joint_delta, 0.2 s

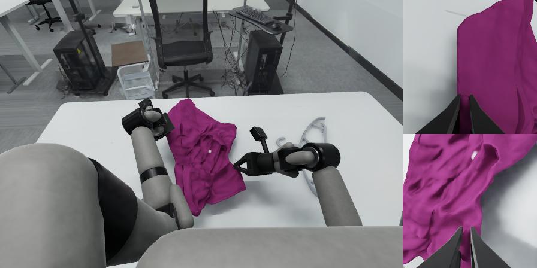R joints 21 17 -2 -137 29 80 -19, 422 -50 108, 34 68 -65, 38 -73 -57, 8. L joints 1 -15 18 -105 13 69 5, 601 206 98, 63 -12 -77, 30 -88 38, 9. Torso joints 708. Base. Camera 66 61 653, 68 1 -74, 0 -100 -1

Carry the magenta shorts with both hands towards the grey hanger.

R488538549513519494462492 L498435484522413493488491 B500500500
